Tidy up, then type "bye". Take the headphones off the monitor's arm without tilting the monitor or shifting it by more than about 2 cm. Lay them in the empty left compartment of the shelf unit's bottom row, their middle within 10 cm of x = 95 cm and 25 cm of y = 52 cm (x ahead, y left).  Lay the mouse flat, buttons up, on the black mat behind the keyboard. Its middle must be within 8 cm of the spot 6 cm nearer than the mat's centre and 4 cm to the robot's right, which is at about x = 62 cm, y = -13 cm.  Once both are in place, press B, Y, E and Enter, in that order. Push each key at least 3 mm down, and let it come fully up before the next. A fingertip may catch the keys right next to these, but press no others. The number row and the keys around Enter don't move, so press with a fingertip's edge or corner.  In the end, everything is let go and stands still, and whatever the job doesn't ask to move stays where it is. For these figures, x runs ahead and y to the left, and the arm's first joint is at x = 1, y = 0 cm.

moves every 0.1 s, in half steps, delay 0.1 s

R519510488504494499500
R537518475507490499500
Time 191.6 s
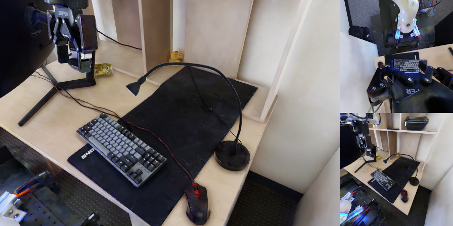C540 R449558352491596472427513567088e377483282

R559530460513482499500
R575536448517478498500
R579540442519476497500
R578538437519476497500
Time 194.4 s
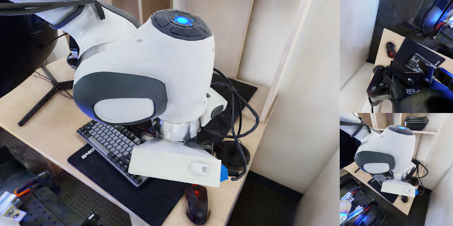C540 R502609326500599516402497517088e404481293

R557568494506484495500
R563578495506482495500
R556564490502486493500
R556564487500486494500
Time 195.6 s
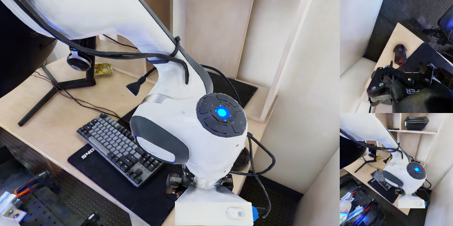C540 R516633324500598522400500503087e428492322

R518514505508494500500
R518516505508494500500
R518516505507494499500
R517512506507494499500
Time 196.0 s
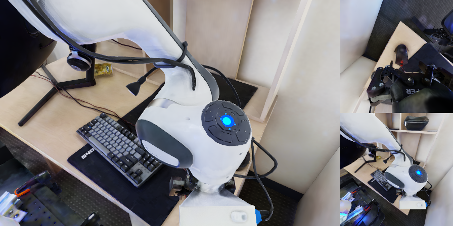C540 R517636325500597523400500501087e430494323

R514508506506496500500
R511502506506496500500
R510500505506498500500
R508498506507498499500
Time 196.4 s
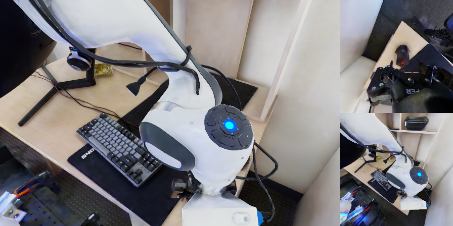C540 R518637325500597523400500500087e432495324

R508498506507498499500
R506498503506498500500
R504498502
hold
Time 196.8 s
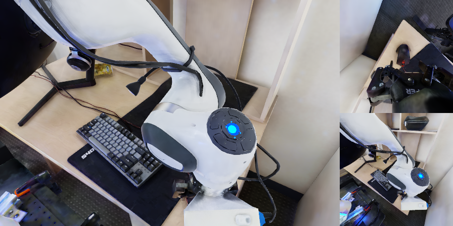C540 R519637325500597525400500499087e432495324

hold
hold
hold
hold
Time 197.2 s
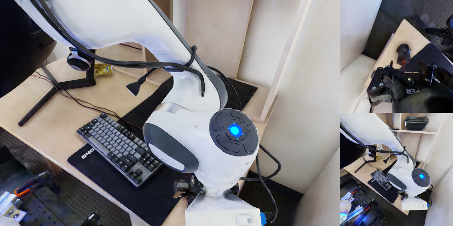C540 R519637325499597526400500498087e433496324

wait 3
R498516504500498500500
R497532511500494500500
R495552515500492500500
R496562514497492500500
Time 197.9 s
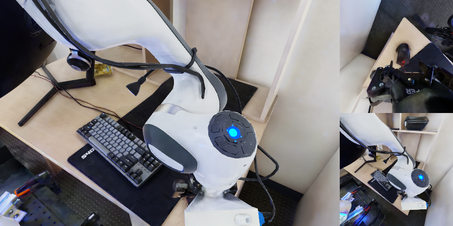C540 R518639327499596527400500497087e434497325

R501552507496494498500
R507546502
R510540502
R511534501
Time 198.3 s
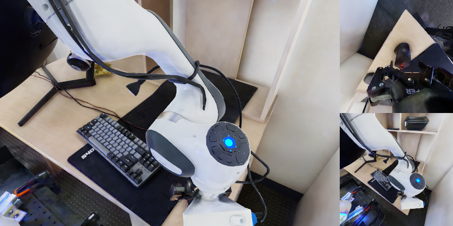C540 R517647329496596527400498494087e437501328

R510530499
R510526496
R510524496
R510522496
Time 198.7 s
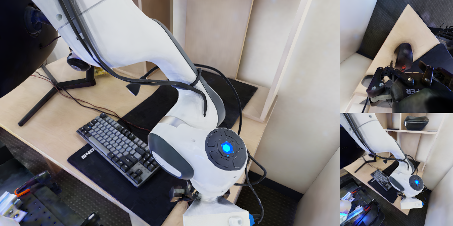C540 R517651331496596527400498494087e440503329

R510522496
R509518495
R507512493
R507508493
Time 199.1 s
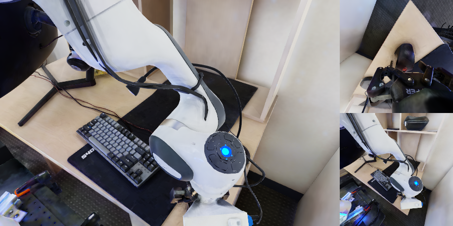C540 R517654331496596527400498494087e441505330

R507506493496500496460
R507504493497500494460
R509504492497500494460
R505504493497500497460
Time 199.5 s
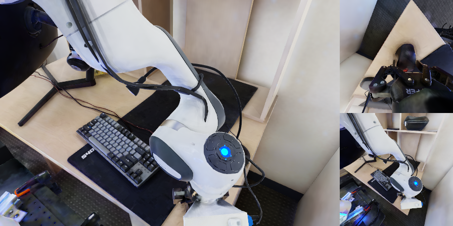C540 R517654331497596527400499494071e441505330

R502504493499500499460
R500504494499500499460
R500504494499500499460
R499504496
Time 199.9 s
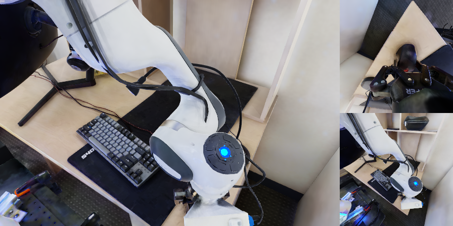C540 R518654331498596527400500494068e441505330

R499504496
R499504496
R499504496
R499504496
R499504496
R499504496
R499504496
R496478493
R493452490
R478410488497502500490
R460368488499504501490
R421346499497512503490
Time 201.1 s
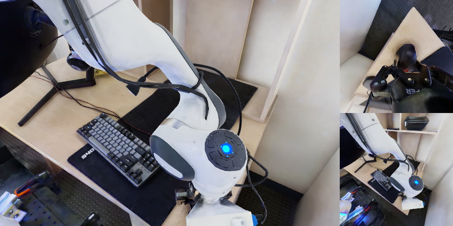C540 R519650329499597525400501493068e439503328

R419374509501512504490
R391382520501516504490
R372390519498520504490
R353386520496524504490
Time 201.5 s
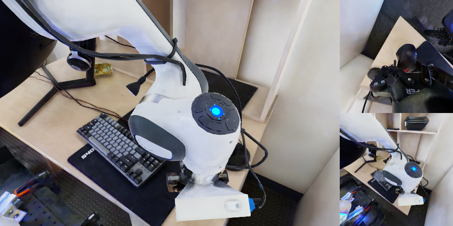C540 R513633328500598521400501497068e426491319

R377410525503520503490
R371406533507520502490
R364402529507522502490
R353394528503524503490
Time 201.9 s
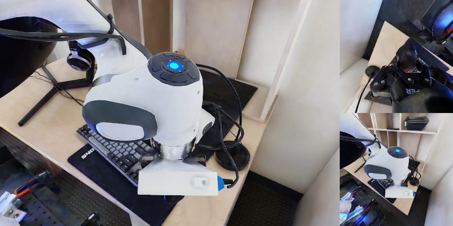C540 R499621330501599515400501505068e409482302

R380416525506520503490
R374412522503520503490
R379432518498518504490
R376446524496518504490
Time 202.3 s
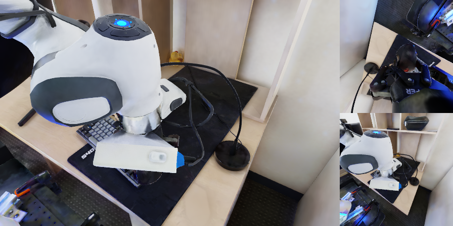C540 R485609334503599515401501514068e392481284

R378458527493518504490
R402472516493514504490
R406486518493512504490
R408498524491512505490
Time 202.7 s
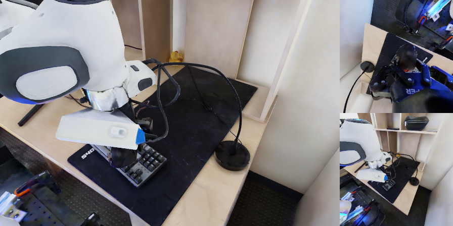C540 R471603340504599514402501520068e379484277

R402506532488514505490
R415506526488512505490
R416510536490512507490
R419516544490514507490
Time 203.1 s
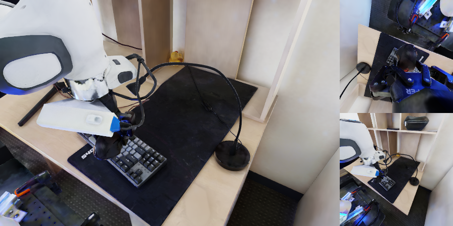C540 R462604346504599509403502523068e375485276

R414520554491514508490
R427518545493512507490
R444524554493518507490
R460530563493522507490
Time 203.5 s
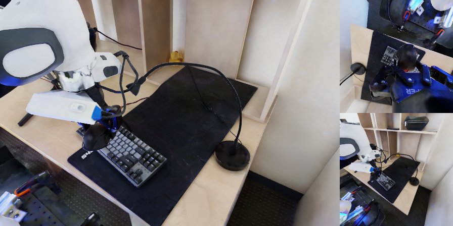C540 R453606354503600506404502527068e375484277

R468536581493526507490
R478530568493522507490
R498532572494526505490
R515532576494530505490
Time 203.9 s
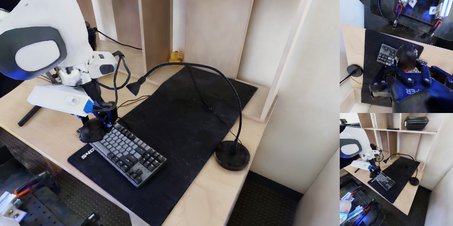C540 R449610363503600504406501535068e381482285

R526534585494534505490
R521530570494528505490
R523532573495528507490
R529532576497530506490
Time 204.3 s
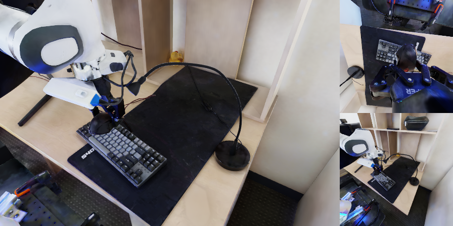C540 R453613373503600503411501546068e389480297

R534532582496534504490
R526528568496530504490
R529532571496530504490
R533534572496532504490
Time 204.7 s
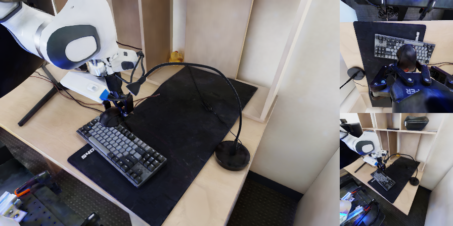C540 R458617384502600503418500557068e398481308

R540534580497534503490
R532530565497530503490
R537536564496530501490
R542540562497534500490
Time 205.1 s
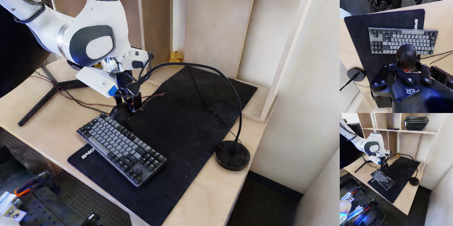C540 R464620394502600504426499567068e405483318

R549544566497536497490
R541538552497530497490
R549544542497530494490
R559548535499532490490
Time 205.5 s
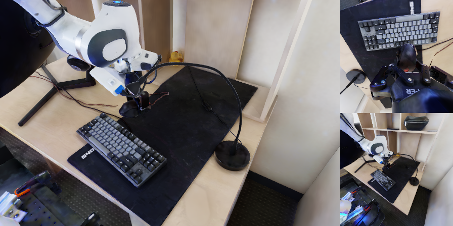C540 R470625403503600505437498577068e412487326

R569552532499534487490
R578560521501536486490
R582564512501536483490
R582566507502534482490
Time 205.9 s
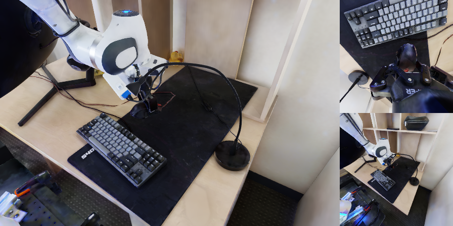C540 R480632408509599508449498586068e418493333

R579568504501532480490
R572566502501530483490
R561556502499526484490
R548552502499520487490
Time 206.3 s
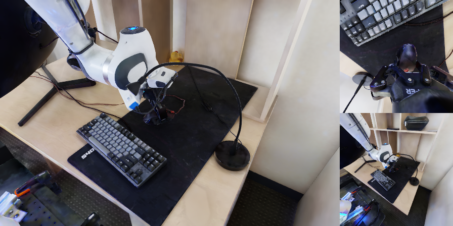C540 R491641409519598510462498593068e423499341

R538546500498514491490
R528540499496510493490
R521530497495508494490
R517524495496508496490
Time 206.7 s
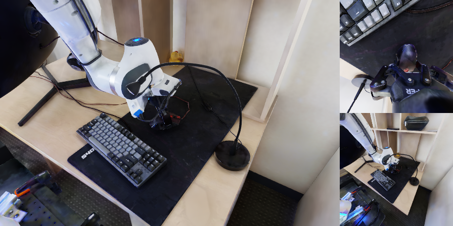C540 R496648410522597510467498595068e426504346

R513522496496506496490
R510520496494504497490
R509522495494504497490
R507520493494504497490
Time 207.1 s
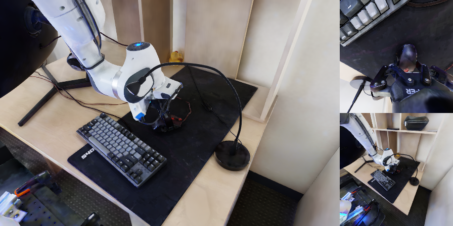C540 R497651410523597510468498595068e427507348

R507516493494504497490
R508512490494504497490
R508508490494504497490
R506506492494504497490
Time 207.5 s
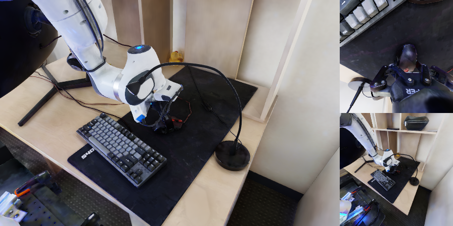C540 R498653411523597510468498595068e428508349

R506506492496504498519
R506506492496504498519
R505504490496504498519
R503506489496504498512
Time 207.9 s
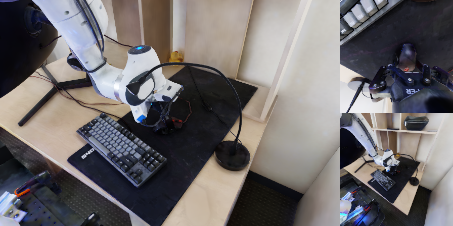C540 R498653411524597510468498595080e428509349

R502506487496504498500
R502506487496504498500
R501506489496504498500
R499504493
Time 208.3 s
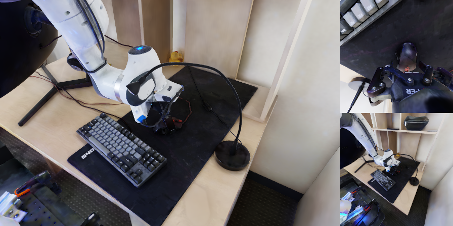C540 R499653410524597510469498595087e428509350

R496502496
R496500498
hold
hold
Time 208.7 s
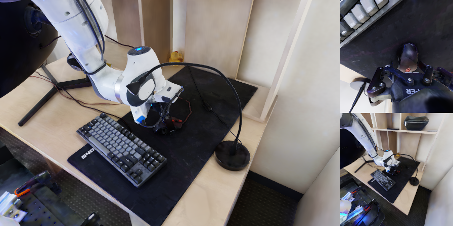C540 R499654410525596509470499595087e428509350

hold
hold
hold
hold
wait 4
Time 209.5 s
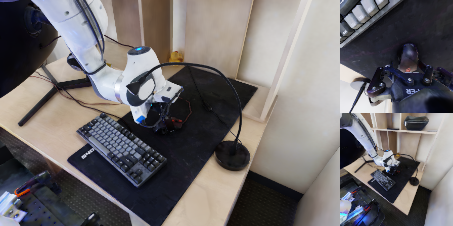C540 R499654409525597508470500596087e427509350

hold
R493474498
R486450496
R467416505499490501500
R446390512499482501500
R424390526500468500500
R409402534500456500500
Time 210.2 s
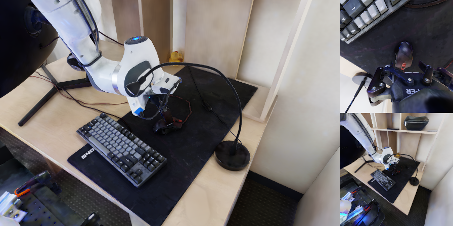C540 R496645412525596509466500594087e424504347

R402418541500448503500
R400428542499444501500
R401424546500442500500
R404418546500442500500
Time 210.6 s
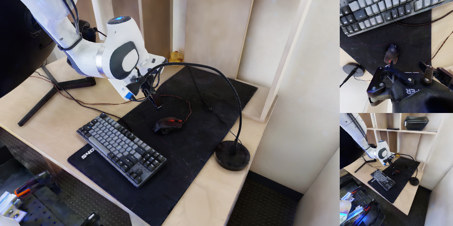C540 R483633420522597514445500584087e417496340

R403404548503444500500
R400394548503446500500
R399386546504450499500
R397382542504456499500
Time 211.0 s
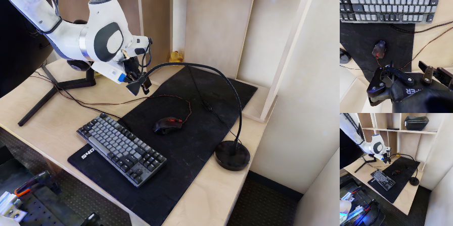C540 R468620430518596520425501566087e412491334

R398380539506460500500
R399378538506462500500
R399378538506462500500
R399378543507464499500
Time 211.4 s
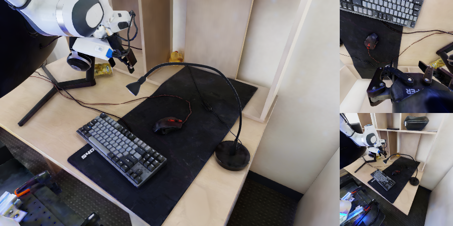C540 R454603437515596525413501550087e405486326

R396380549508464500500
R395382554510464502500
R404404555511468503500
R414422554513472505500
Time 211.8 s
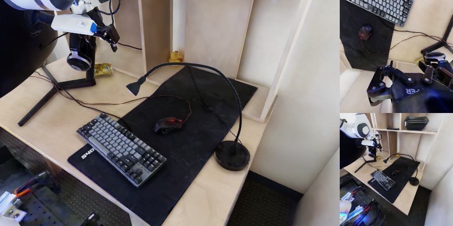C540 R439586444512595530406500535087e398483320

R420438551514474506500
R441458540511480506500
R440466544512482508500
R432470551517482509500
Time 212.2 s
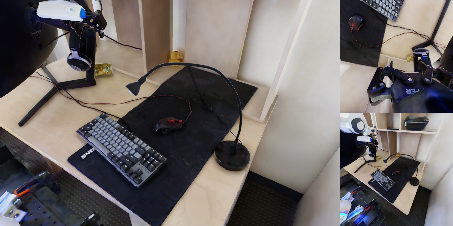C540 R428578451507593536403498525087e395482318

R422468560521482511500
R436472555519484509500
R441478557521486508500
R448484558522488510500
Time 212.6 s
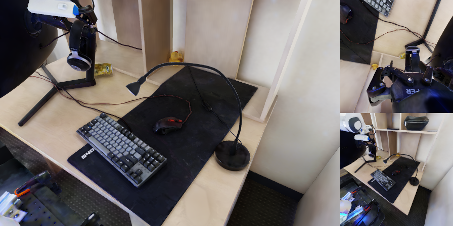C540 R417575456501591541402492518087e394482318

R449488560522488510500
R455492557521490508500
R462494553520490507500
R475496544515494505500
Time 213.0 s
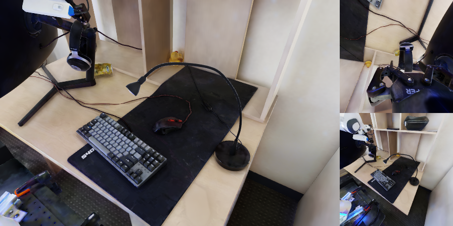C540 R410573461495588548402487513087e394482319

R481496542515494505500
R484494539514494504500
R484492539514494504500
R483492537513494505500
